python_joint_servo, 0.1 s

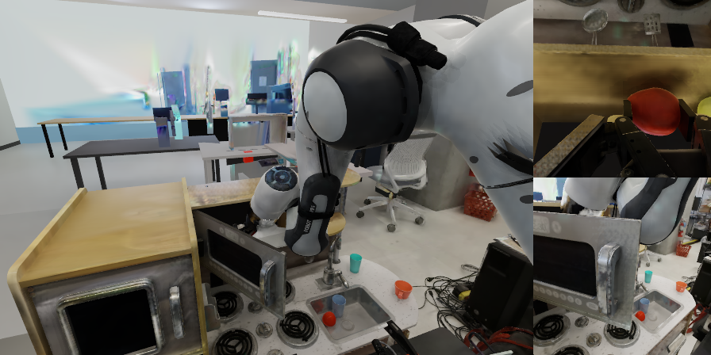R joints 27 39 -25 -111 -57 193 66, 713 146 270, 61 7 -79, -11 99 0, 44. Camera 6 306 720, 90 -27 -33, -29 -96 0
arm.servo_j([0.465, 0.678, -0.433, -1.944, -0.994, 3.371, 1.152])
arm.gripper.move(0.044)

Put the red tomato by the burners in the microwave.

arm.servo_j([0.472, 0.678, -0.442, -1.949, -0.992, 3.376, 1.152])
arm.gripper.move(0.060)
